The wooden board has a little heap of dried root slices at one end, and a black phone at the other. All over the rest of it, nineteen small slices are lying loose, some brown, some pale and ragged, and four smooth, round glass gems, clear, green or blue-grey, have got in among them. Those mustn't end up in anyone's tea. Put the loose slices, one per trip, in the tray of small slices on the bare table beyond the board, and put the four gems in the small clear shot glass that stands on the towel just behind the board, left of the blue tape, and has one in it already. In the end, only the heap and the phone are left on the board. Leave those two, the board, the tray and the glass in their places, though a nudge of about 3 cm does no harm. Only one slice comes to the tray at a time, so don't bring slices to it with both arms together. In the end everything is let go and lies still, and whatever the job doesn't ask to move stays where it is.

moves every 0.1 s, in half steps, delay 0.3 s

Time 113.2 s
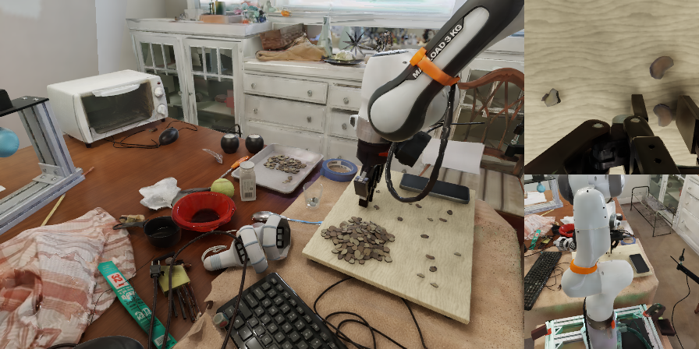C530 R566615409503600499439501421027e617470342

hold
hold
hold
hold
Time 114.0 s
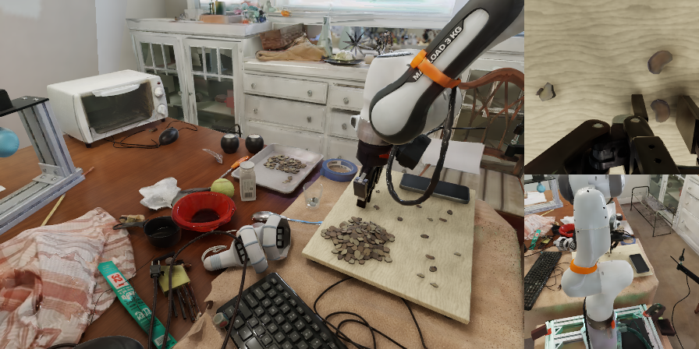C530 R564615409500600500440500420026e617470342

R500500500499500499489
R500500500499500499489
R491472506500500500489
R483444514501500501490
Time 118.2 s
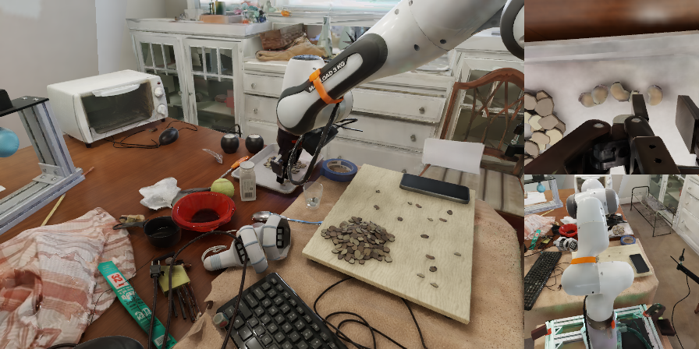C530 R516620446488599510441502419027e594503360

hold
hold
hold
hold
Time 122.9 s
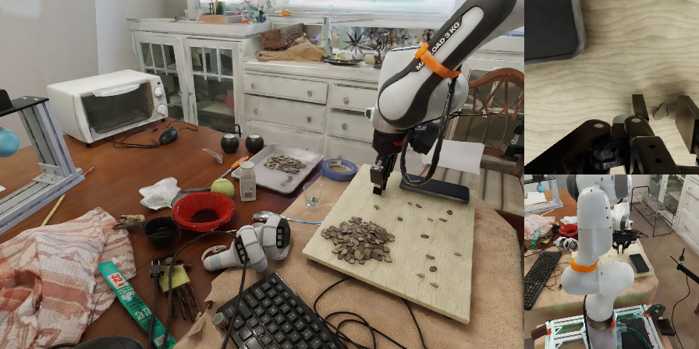C530 R579615423502600499439501421027e620470348

hold
hold
hold
R500498497500500500473
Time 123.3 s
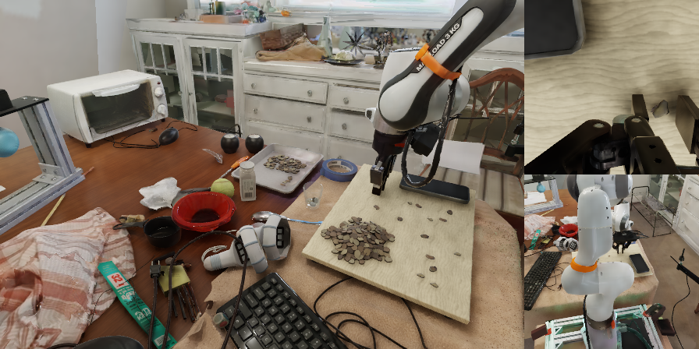C530 R578615423501600500440500420027e620470348

R500500497500500500473
R501500499500500500476
R503500500500502500486
R503500500500502500491
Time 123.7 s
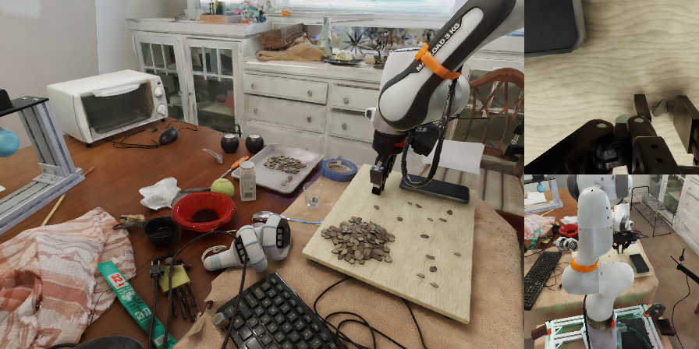C530 R578615423500600500440500420019e621470348

R503500500500502500491
R503500500500500500491
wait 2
R493472504501500501491
R483446511503502503491
R463428522504502504491
R446420530506502506491
R430432537506502503491
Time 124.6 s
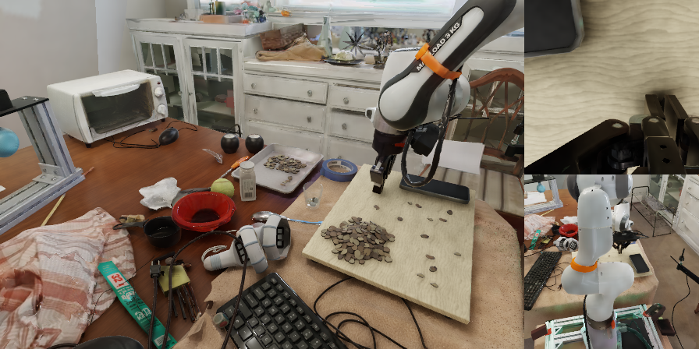C530 R578615423500600500440500420009e621470348

R417452541503504500491
R412474544501504499491
R406492550501504499491
R405506554503504497491
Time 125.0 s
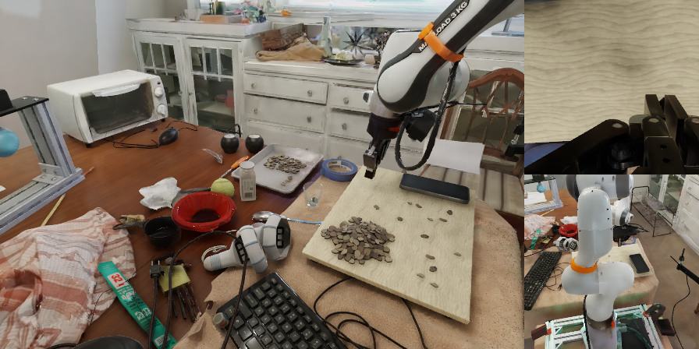C530 R571605428494600505440500420009e623468346

R400512555501504499491
R397514555501504499491
R396512557500504500491
R395512558500504500491
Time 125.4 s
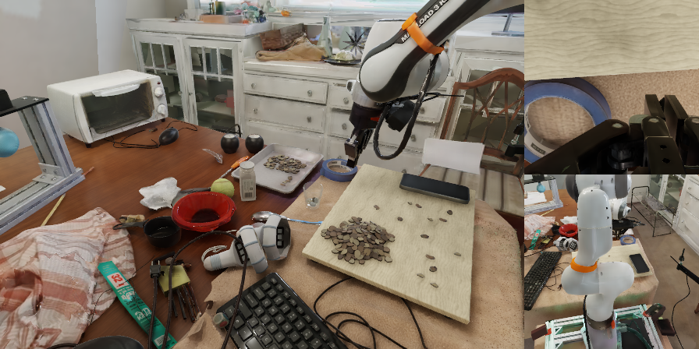C530 R560601434492599508439501421009e619471348

R395512558501506501491
R396514557
R395520555501506501491
R398532552
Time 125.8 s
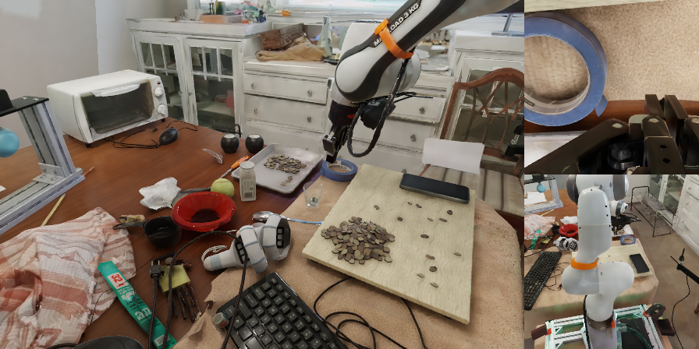C530 R547602442490599511439502421009e613477352

R399542551501504501491
R409558547501504501491
R422566540
R436562532500504500491
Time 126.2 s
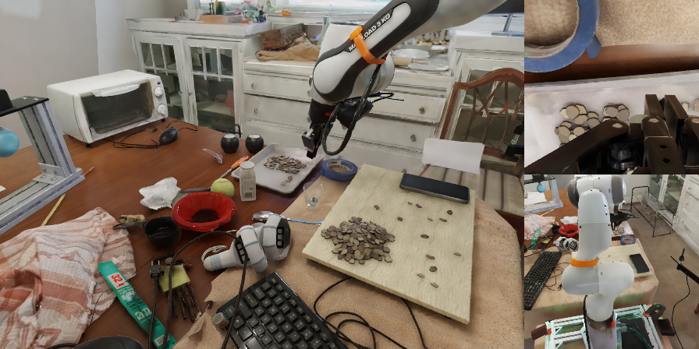C530 R534603450487598514438503422009e606485356

R447558526
R456550521
R460542516
R464536512
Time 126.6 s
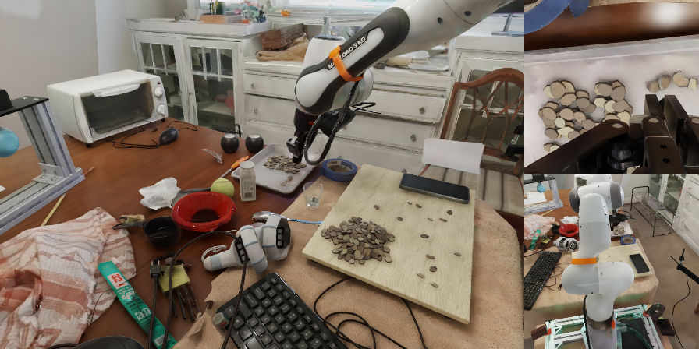C530 R526610455486598515437504422009e601495361

R469532508
R472528505
R473528504
R475528503
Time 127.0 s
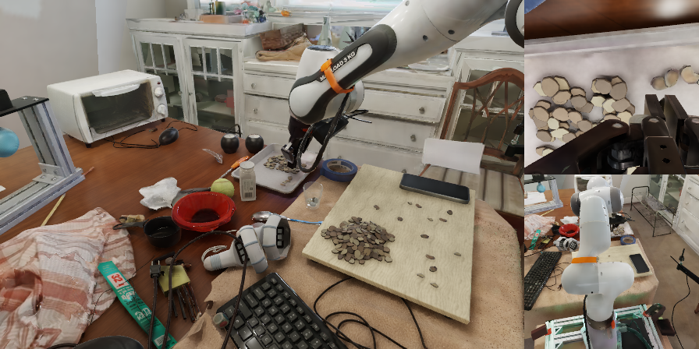C530 R523615457486598516437504422009e598501363

R476524501
R477522500
R479518498
R480514497497504500518
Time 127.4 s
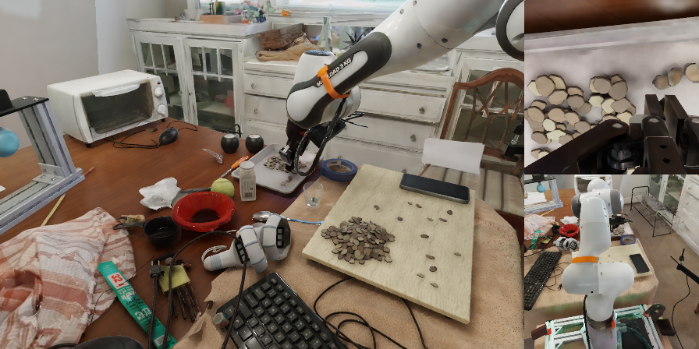C530 R522618458486598516437504422009e597504364

R482512496497504500518
R482512496497502500517
R482510496497502500509
R483510497
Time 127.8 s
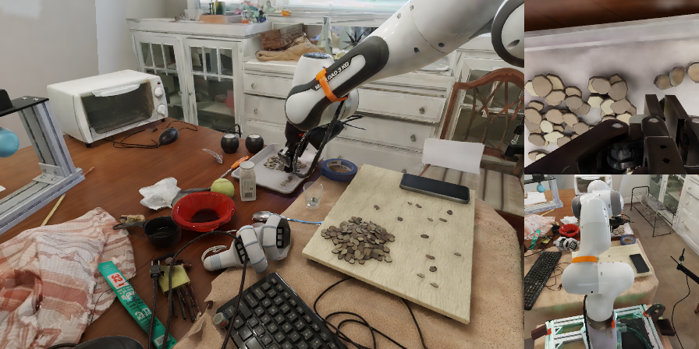C530 R521619459486598516437504422014e597505364

R487510496
R492508497
R497506497
hold
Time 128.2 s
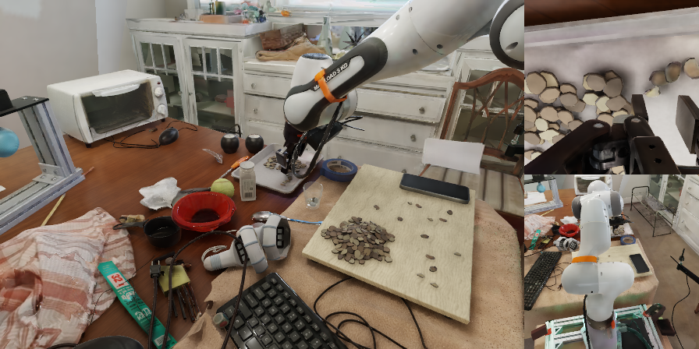C530 R519620458486598516437503423027e597506365

hold
R503496500
R504496499
R504498499
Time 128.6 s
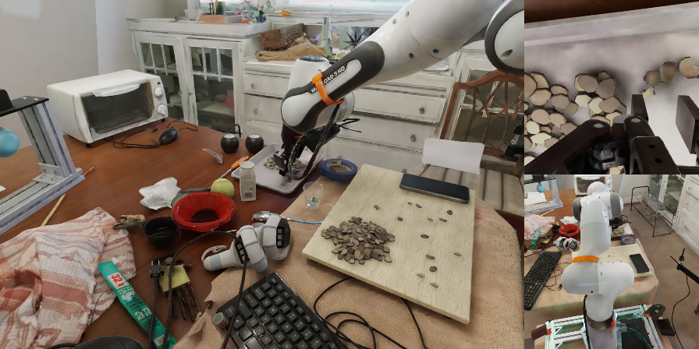C530 R518621458486598515436503423027e596508365

R504498499
R504498499
R504498499
R503498497
R503498497
R513472487497500497500
R523446478
R534422466496502496500
R546408455494502494500
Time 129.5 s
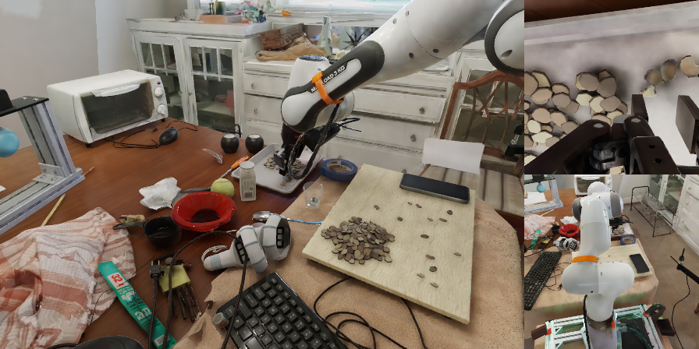C530 R518621458486598515436503423027e596507365

R560414441494502491500
R569424430494502491500
R577446419494502491500
R583464411494502491500
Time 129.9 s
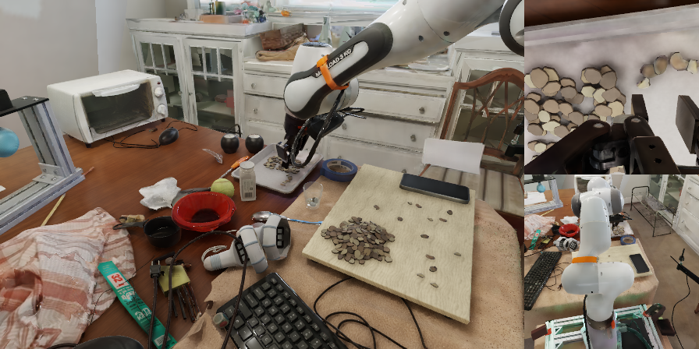C530 R521612456487598513436501423027e598501363

R589480408494502491500
R589488408496502493500
R587490412497502494500
R583488416
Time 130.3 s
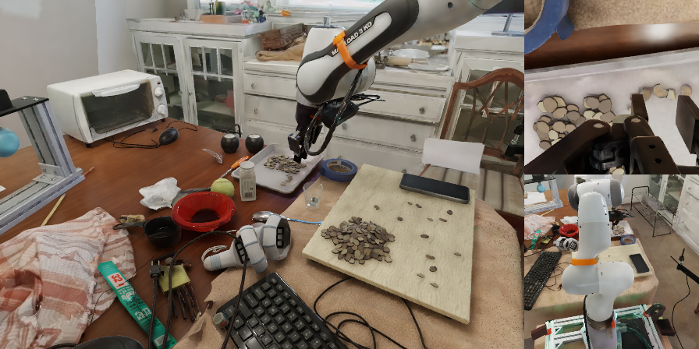C530 R530605447490599509435501424027e603489358

R582488418501502496500
R580486419
R577486419501502499500
R576486420501502499500
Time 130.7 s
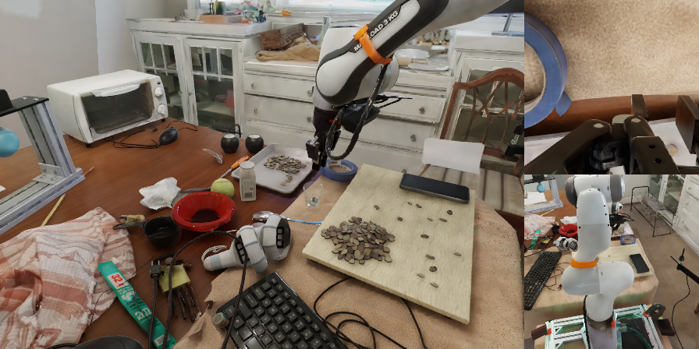C530 R541605436494600504435500424027e609480352

R577486422501502499500
R576486423501502499500
R574486425
R572486425503500500500
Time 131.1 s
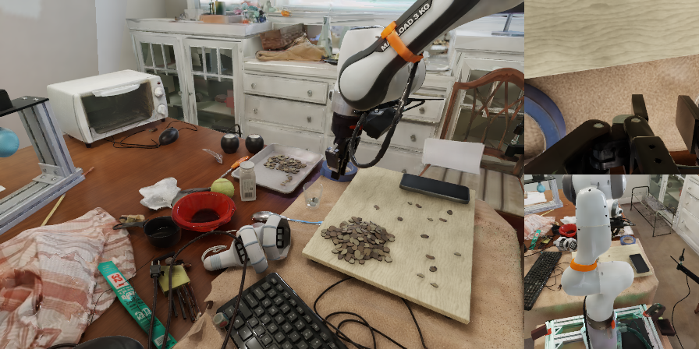C530 R552605424498600502434500425027e615473347

R566498430503500500500
R557506438503502500500
R543510452
R527518471
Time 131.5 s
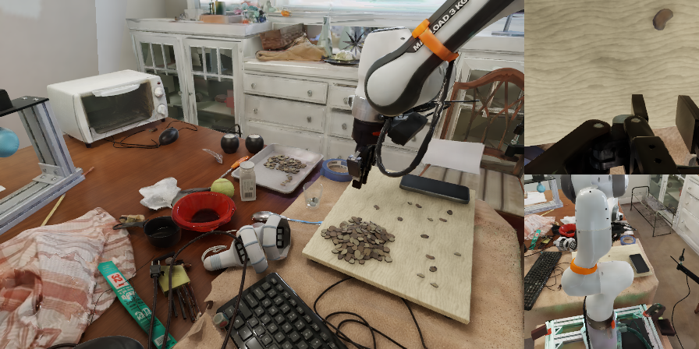C530 R563605414500600499434499425027e621467342

R514522483506500503500
R507524493507500504500
R501522499507500504500
R496522501507500504500
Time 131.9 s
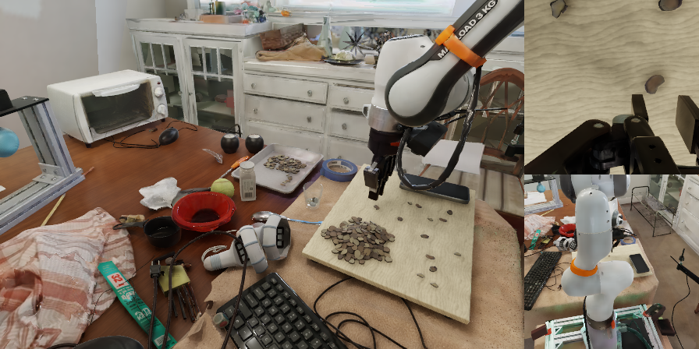C530 R570608406502600497433499426027e625465339

R493522504507500504500
R491520506506500506500
R489520506504500504500
R489520506504498504500
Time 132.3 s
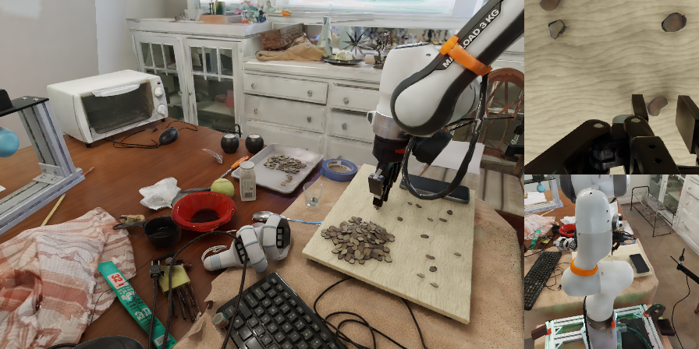C530 R573611404502600498433500426027e625465340

R487518507506498506500
R487514510506498506500
R487508510506498506500
R487506510506498506500
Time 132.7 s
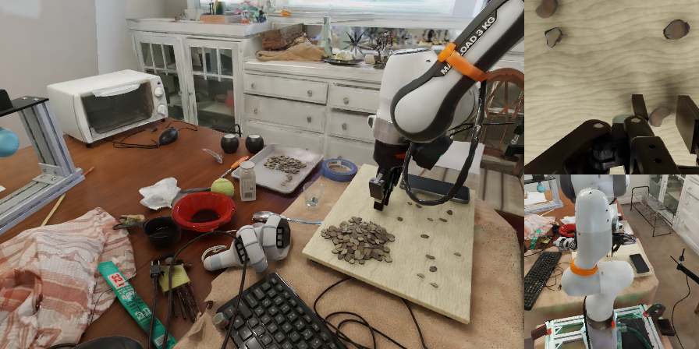C530 R573614404503600498432500426027e624466340

R487502510506498506500
R487502510506498506500
R490504507
R493504504
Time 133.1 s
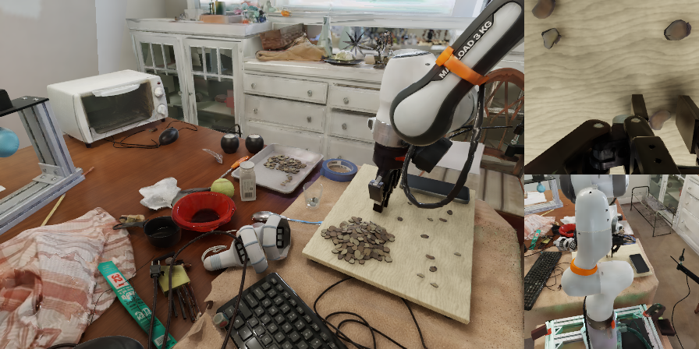C530 R573615404502600498432500426027e623466341

R496502501
hold
hold
hold
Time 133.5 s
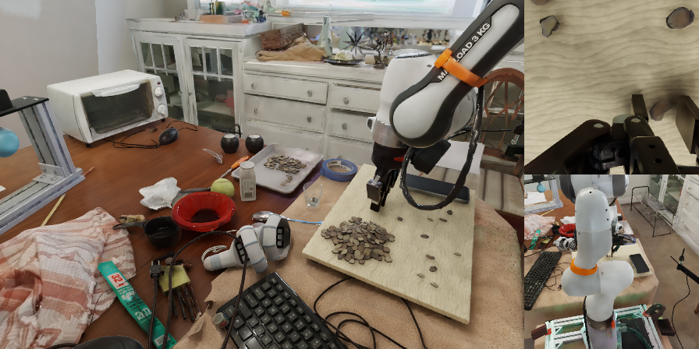C530 R572615405500600500433500426027e622466341

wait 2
R501500501500500500473
R501500501500500500473
R501500501500500500476
R501500501499500499485
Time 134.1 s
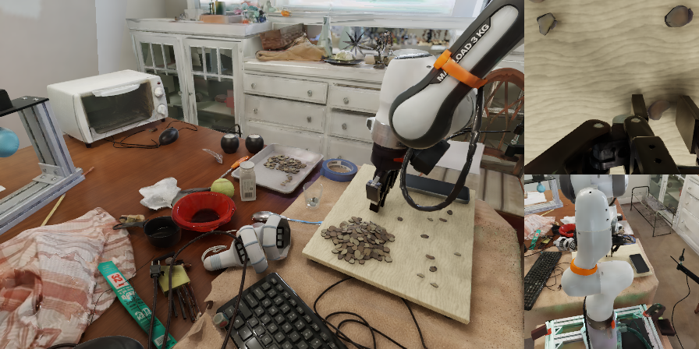C530 R571615405500600500433500426026e622467341

R501500501499500499487
R501500501499500499487
R493474507500498500487
R484448513501498501490
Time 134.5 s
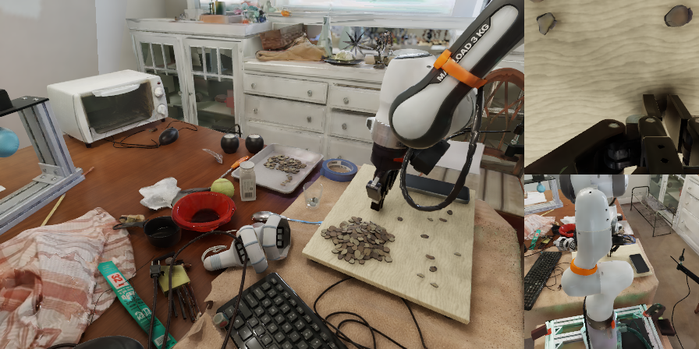C530 R571615405500600500433500426013e622466341

R467430524503496503490
R454420531503494503490
R443432539503494503490
R437450544503494500490
R433472549503494500490
R427488551501494499490
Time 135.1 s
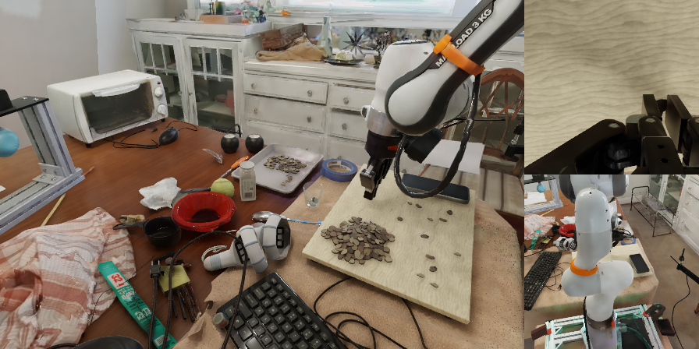C530 R566608409497600503434500425013e624466340

R423502556503494497490
R419510557501494499490
R416512557
R414512558500496500490
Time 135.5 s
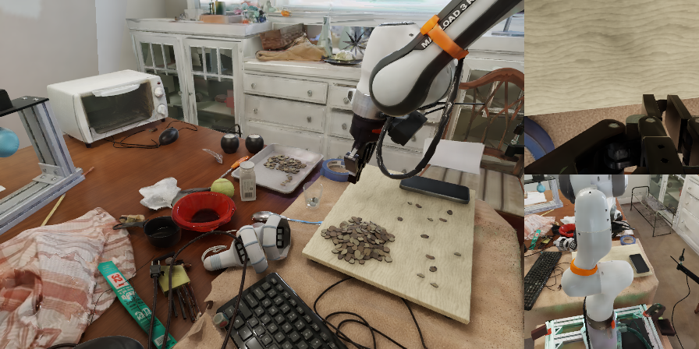C530 R556602416494600506436500423013e622467340

R416510560500496500490
R416510563500496500490
R417510561500496500490
R417510564499494501490
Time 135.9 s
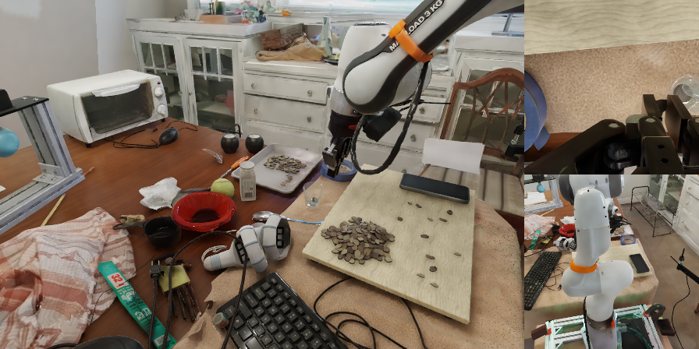C530 R545602423493599508438502422013e614472344

R419514563499494501490
R419518563499496501490
R420532561500496503490
R420542558
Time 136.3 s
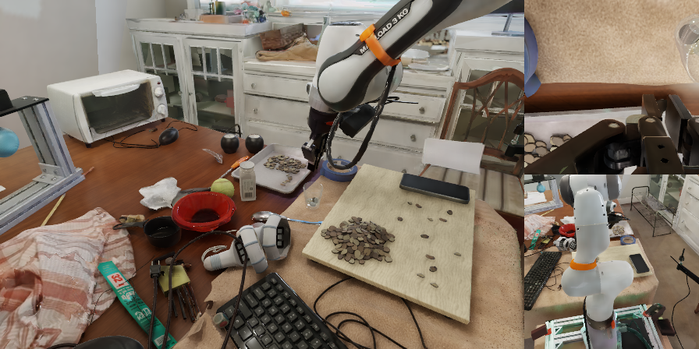C530 R533602432491599511440503420013e608479348

R429558553499496501490
R439564546499496501490
R453558538
R464552529
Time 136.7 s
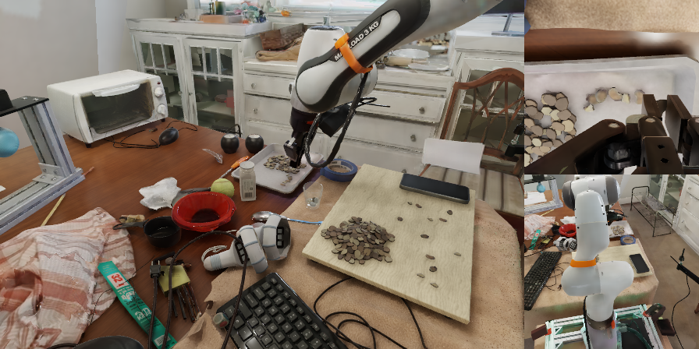C530 R522605439489599513442504419013e602487353

R473544524
R479538518
R481532515
R486528514
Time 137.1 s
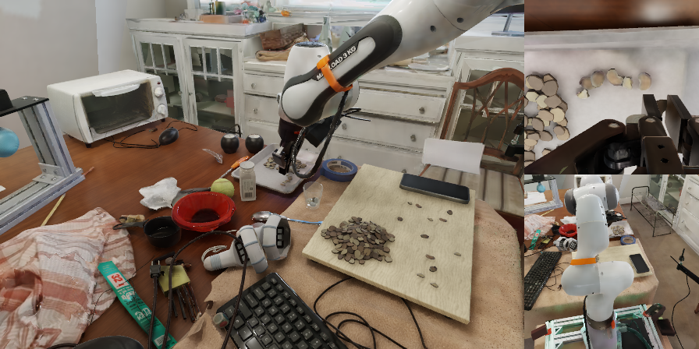C530 R516613444488598514443505418013e597496357

R489524511
R491522508
R493522507
R493518504
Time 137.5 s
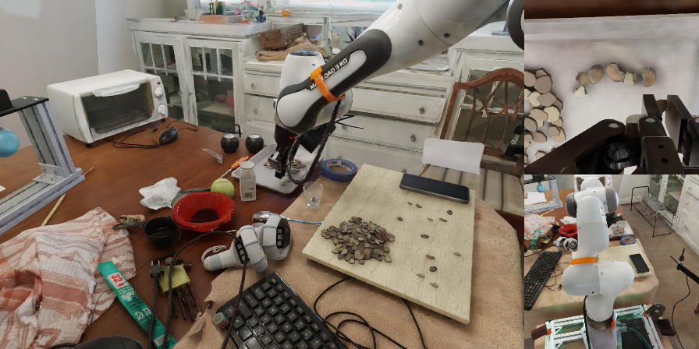C530 R513617446488598514444505418013e595501359

R494516503
R497512503
R499510501494502500514
R499508501494502500514
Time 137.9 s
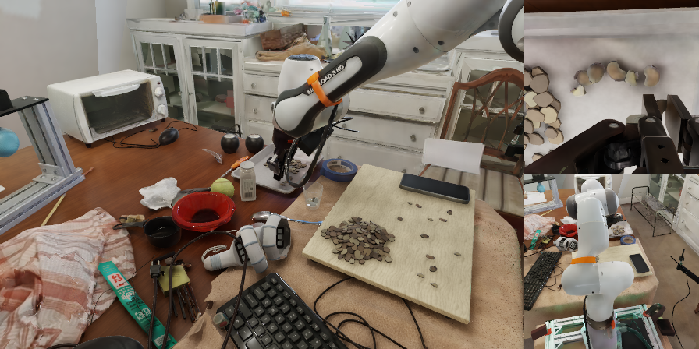C530 R512619447488598514444505418013e594504360

R500506500494502500514
R500506500494502500507
R500506500
R501506501
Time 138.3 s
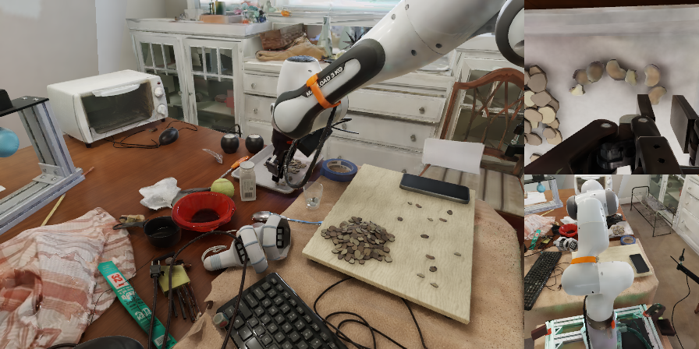C530 R512620447488598514444505417023e594505360

R501504501
hold
hold
hold
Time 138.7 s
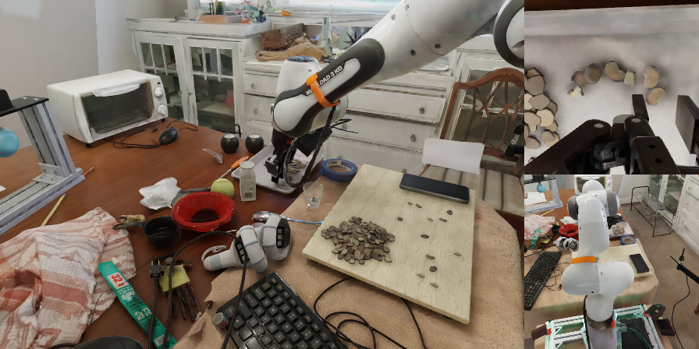C530 R512620447488598512443503418027e594505361

hold
hold
hold
hold
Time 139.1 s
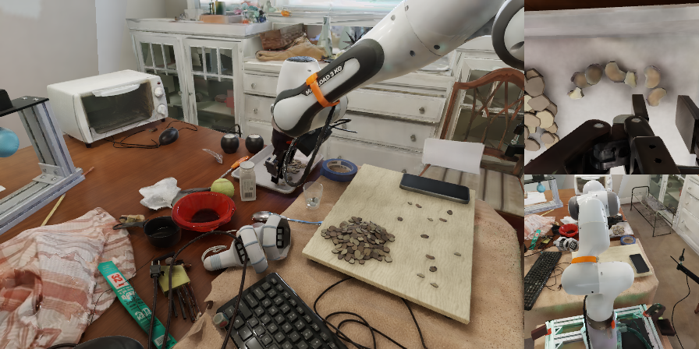C530 R512621447488599512443502418027e594506362

R514474495
R527446488500498497500
R543424481499496496500
R561408471497496494500
R581410460496494493500
R595420452496494493500
R607440443496492493500
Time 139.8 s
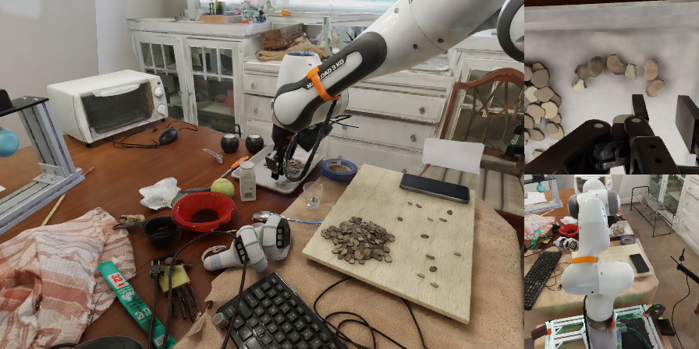C530 R512616447488599511443502418027e596503361

R615458438496492493500
R618474435496492493500
R620484436497492494500
R617488439499492496500
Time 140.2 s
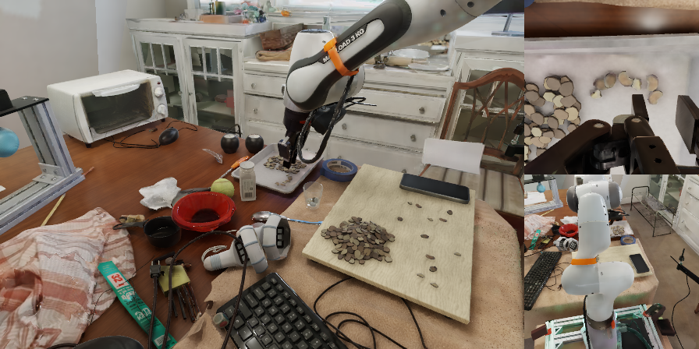C530 R522606444490599509445502417027e601491358

R615488441500494497500
R612486441501494499500
R611484442503492500500
R610484443503492500500
